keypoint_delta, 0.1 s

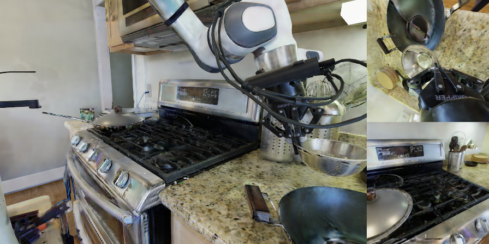R 256 152 426, 26 95 -18, -77 31 55, 4. Camera 297, 0 21 98, 100 0 0

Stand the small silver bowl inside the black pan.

R500510425484504492494500492
